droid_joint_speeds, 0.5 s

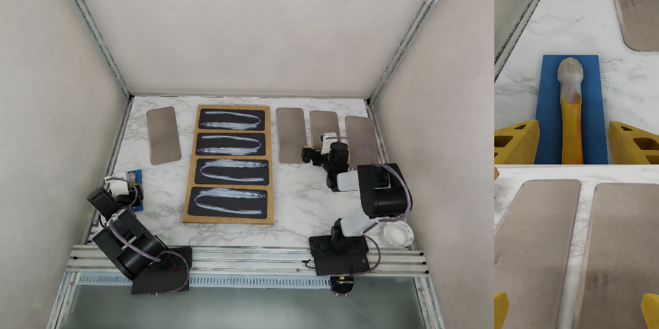R joints 0 89 21 39 -5 2, 375 -301 63, 87 6 -48, 3 -100 -7, 93. L joints 45 70 13 16 29 23, 262 435 53, 82 9 -57, 12 -99 2, 47. Camera -195 44 979, 49 -5 -87, -8 -100 1

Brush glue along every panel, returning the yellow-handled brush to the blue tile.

[0.00, 0.00, 0.00, 0.00, 0.00, 0.00, 0.00, -0.05, 0.49, -0.06, 0.49, -0.01, -0.01, 0.51]
